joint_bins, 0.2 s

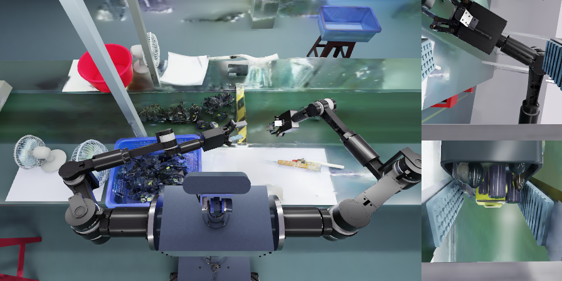R joints -6 32 -81 95 63 -74, 563 -334 135, 30 25 -92, 95 5 32, 44. L joints 11 54 -106 139 -6 45, 431 -136 341, 40 -90 -15, 17 -9 98, 82. Camera -140 7 1266, 49 1 -87, 0 -100 -1

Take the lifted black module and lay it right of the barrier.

115 130 128 89 110 92 114 128 128 128 128 128 128 255
